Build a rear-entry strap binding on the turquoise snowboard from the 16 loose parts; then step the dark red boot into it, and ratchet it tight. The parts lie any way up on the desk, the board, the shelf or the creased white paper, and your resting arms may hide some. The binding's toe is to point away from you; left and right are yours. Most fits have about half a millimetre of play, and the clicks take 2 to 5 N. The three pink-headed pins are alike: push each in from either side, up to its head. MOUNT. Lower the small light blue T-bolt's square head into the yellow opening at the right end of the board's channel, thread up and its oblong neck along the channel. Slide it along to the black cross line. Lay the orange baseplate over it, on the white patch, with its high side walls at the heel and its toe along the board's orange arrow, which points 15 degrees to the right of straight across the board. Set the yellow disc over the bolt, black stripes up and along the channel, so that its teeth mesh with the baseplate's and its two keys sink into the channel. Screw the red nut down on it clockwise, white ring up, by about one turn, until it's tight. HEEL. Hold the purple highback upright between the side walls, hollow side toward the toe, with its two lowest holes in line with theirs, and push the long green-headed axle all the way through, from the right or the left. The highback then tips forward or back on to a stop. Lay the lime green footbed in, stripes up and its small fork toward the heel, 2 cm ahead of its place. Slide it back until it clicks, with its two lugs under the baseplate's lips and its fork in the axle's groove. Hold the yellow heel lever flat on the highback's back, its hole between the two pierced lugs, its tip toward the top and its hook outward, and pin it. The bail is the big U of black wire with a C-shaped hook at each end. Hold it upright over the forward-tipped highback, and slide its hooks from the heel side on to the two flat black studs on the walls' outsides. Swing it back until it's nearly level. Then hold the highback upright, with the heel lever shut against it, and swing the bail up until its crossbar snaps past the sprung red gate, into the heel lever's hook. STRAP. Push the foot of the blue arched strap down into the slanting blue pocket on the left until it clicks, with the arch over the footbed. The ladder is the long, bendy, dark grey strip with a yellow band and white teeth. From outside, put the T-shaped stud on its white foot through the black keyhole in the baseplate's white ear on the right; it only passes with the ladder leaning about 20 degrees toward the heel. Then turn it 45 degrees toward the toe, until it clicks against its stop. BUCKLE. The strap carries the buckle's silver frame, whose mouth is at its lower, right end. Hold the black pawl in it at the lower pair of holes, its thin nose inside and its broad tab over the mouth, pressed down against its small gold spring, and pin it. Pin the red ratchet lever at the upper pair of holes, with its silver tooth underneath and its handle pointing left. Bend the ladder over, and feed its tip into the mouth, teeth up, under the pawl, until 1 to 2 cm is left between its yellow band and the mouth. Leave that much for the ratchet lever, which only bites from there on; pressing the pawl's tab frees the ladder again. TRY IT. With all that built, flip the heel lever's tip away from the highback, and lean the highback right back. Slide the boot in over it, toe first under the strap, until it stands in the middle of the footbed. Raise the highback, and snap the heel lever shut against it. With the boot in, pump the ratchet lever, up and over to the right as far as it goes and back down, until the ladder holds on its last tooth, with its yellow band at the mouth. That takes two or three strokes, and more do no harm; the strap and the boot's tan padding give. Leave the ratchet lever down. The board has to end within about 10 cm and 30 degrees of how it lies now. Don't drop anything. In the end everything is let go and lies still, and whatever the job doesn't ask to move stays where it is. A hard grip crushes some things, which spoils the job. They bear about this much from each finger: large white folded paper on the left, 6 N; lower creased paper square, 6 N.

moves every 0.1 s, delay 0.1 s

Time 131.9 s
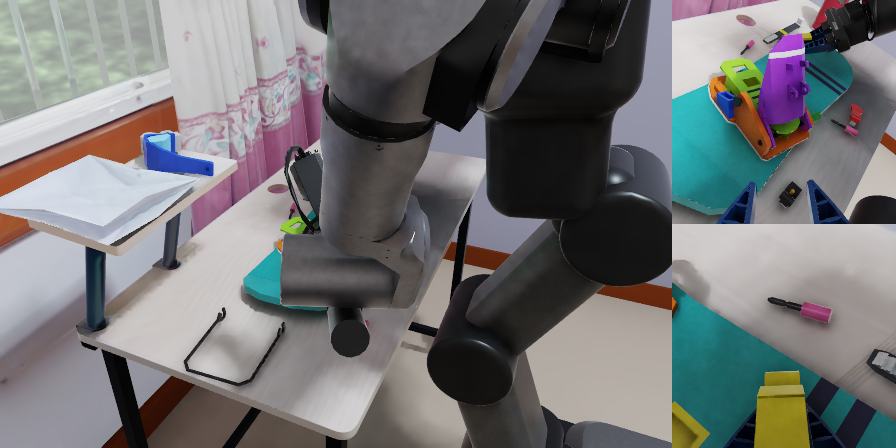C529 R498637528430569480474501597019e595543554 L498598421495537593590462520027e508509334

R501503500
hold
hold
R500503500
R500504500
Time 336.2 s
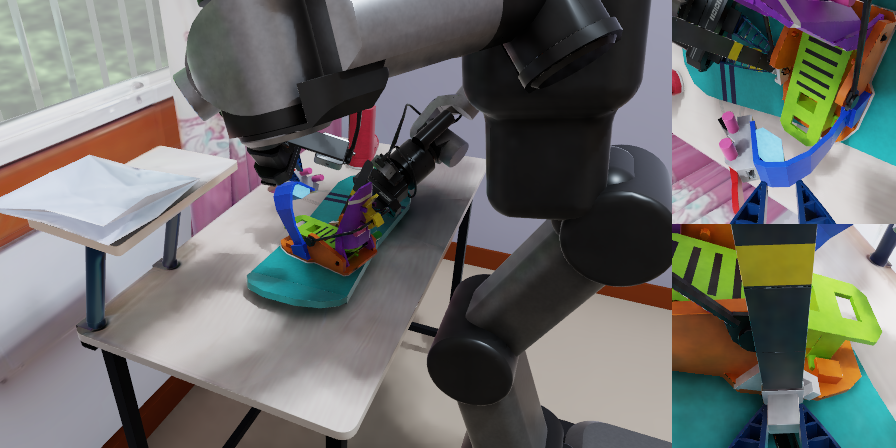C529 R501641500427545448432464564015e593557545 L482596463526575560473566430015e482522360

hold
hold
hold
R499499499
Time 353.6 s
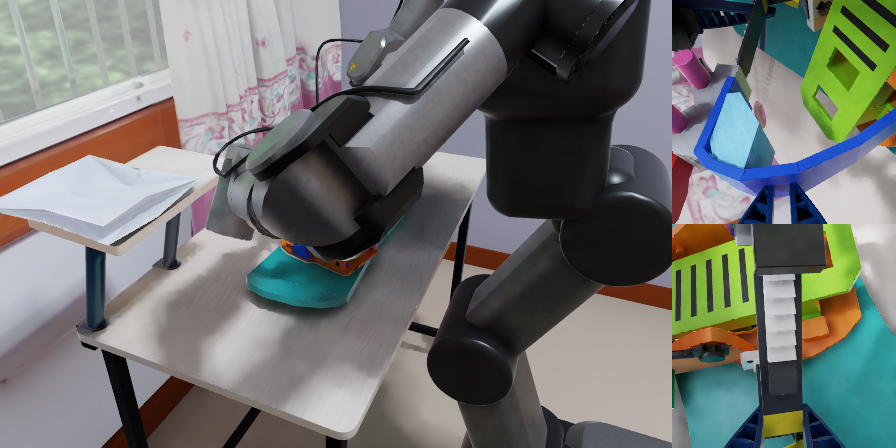C529 R503634506477578442434531568019e558525553 L474617480515550585491587451008e492554367

hold
hold
hold
R499500499498501502500
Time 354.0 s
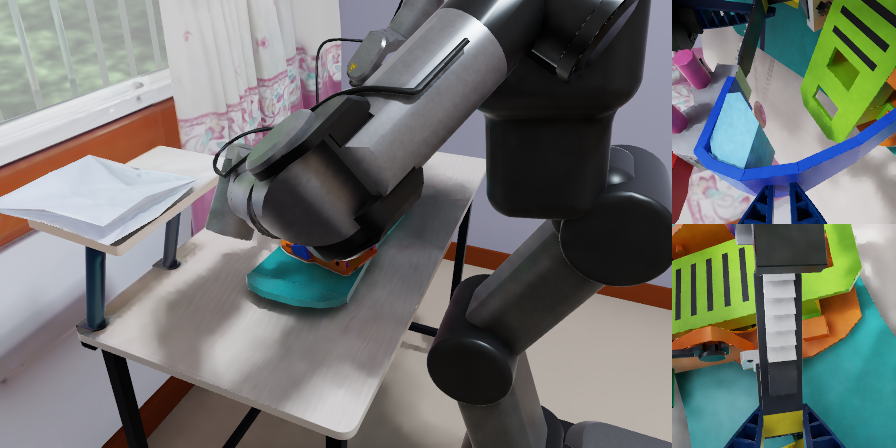C529 R502634506477578442434531568019e558525553 L474617480515550585491587451008e492554367

R498500497496502503500
R499501498497502502500
R499499498
R498498498e506505501
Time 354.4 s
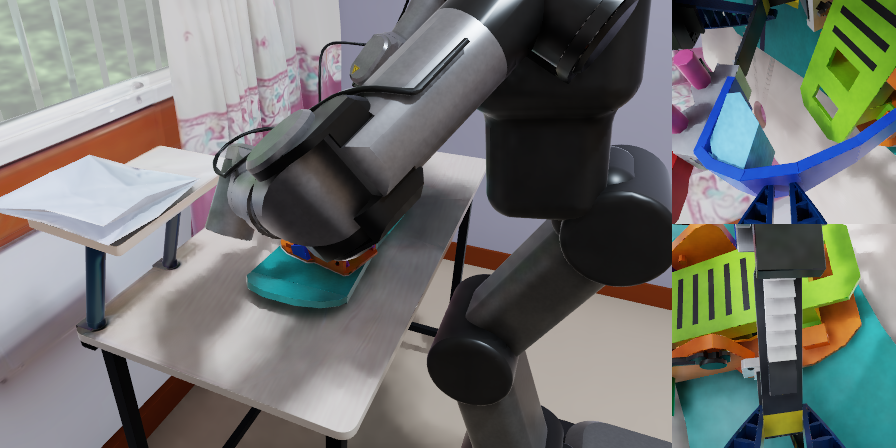C529 R502634505473575440434531568019e561528554 L474617480515550585491587451008e492554367

R496497498e505505501
R496497497
R497497498
R496497498
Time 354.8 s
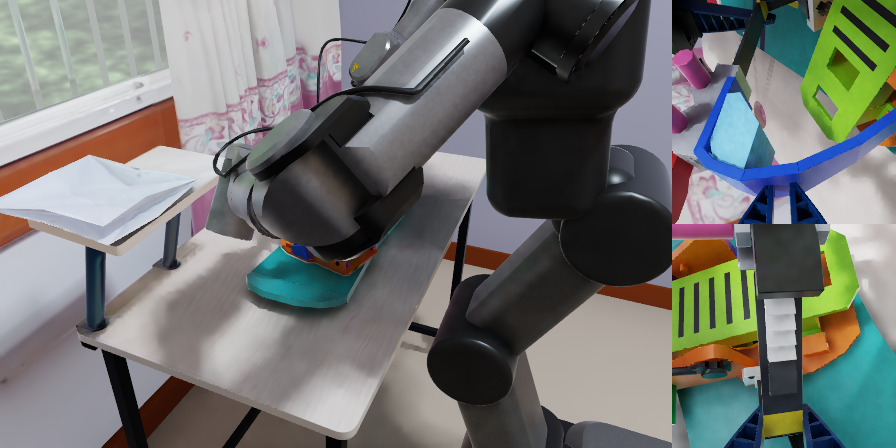C529 R501632504473575440434531569019e562528554 L474617480515550585491587451008e492554367

R496497497
R497498497
R497498498e503504500
R497498498e503504500
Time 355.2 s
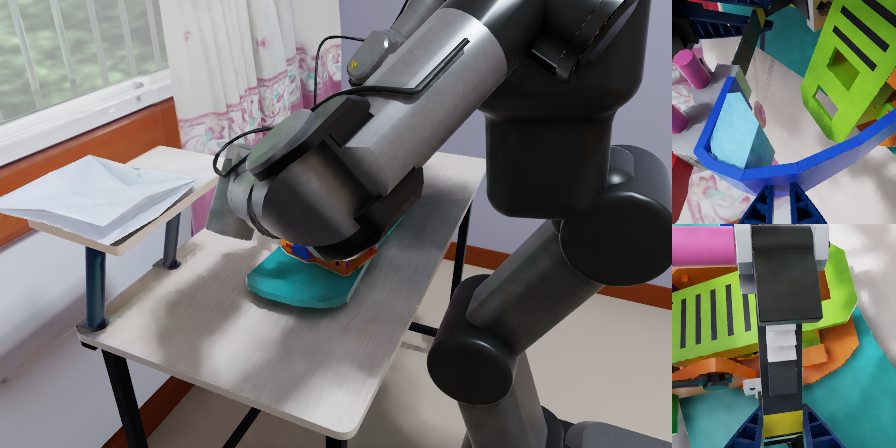C529 R499631504473575440434531569019e561528554 L474617480515550585491587451008e492554367

R496497497
R497497498
R496497497
R496498497
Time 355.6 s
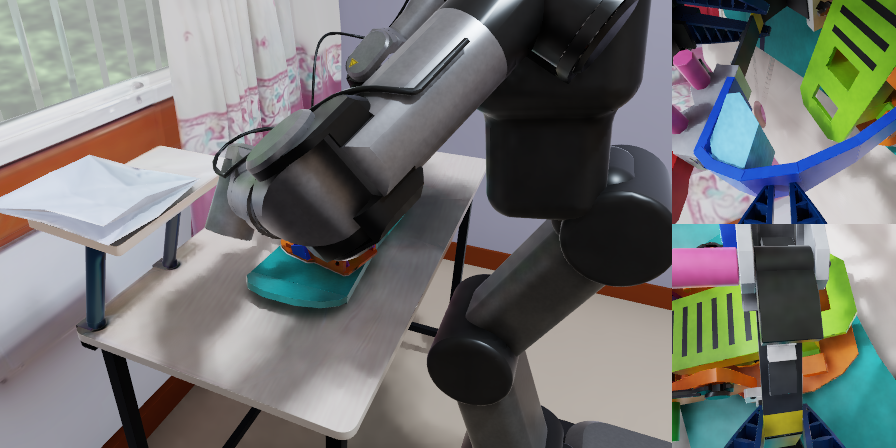C529 R498630503473575440434531569019e561528554 L473617480515550585491587451008e492554367

R496497497
R496497497
R496497497
R496497497e501503500
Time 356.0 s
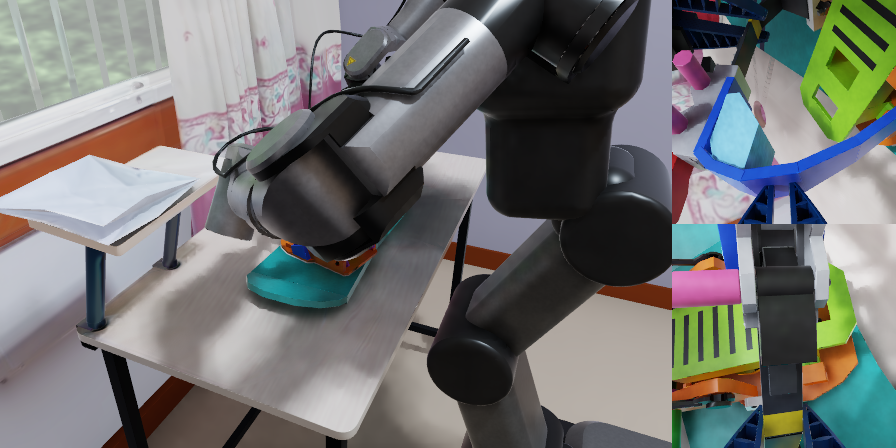C529 R497629502473575440434531569019e560528554 L473617480515550585491587451008e492554367

R496497497e501503500
R496497497
R497497498
R496496497
